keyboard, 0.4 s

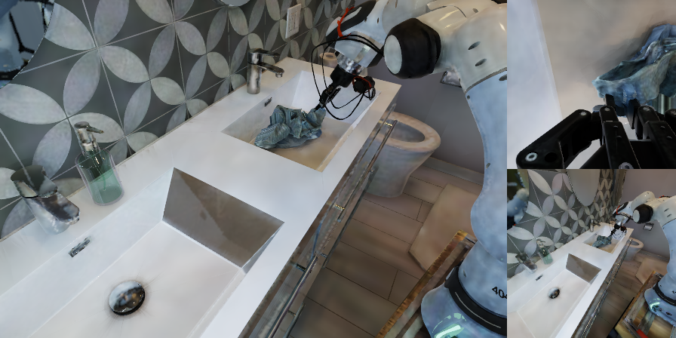R 259 572 1022, -41 91 3, -54 -22 -81, 12. Camera 518, 1 65 76, 100 -1 0

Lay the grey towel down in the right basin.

> a3 r18 s11 k3 j1 z38
